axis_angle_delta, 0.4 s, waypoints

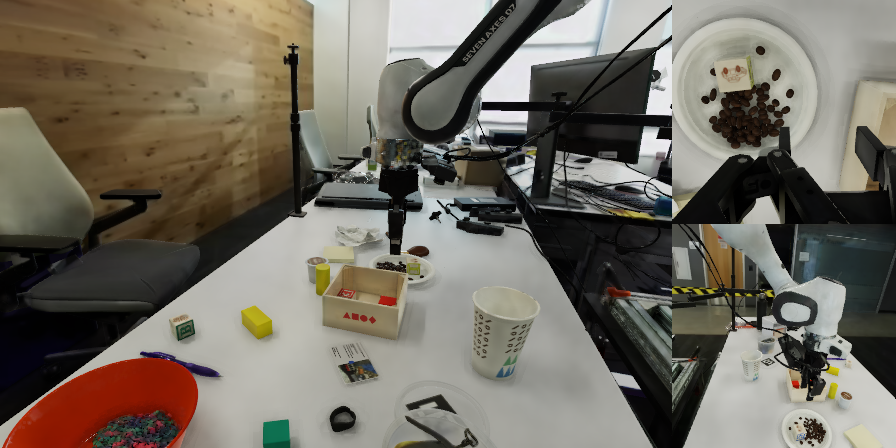R 521 -115 97, -3 0 -100, -8 100 0, 51. Camera 447 580 384, 27 -90 -33, -96 -28 1

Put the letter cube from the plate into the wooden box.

position: -2.7 -6.4 -1.1; rotation: 0.08 -0.34 0.94 5.5; gripper: 5.2
